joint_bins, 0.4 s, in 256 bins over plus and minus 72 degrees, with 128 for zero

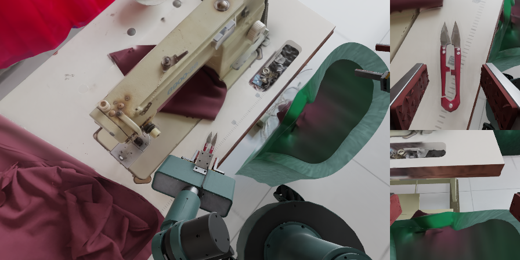R joints 68 -85 70 132 -20 -61 -157, 318 -415 83, 78 0 -63, -2 -100 -3, 86. L joints -99 -127 110 -94 2 89 48, 465 28 43, 22 -60 -77, -94 -34 0, 40. Camera 412 127 687, 18 -20 -96, -75 -66 0

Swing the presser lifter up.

128 128 128 128 128 128 128 255 127 134 129 127 125 123 116 118
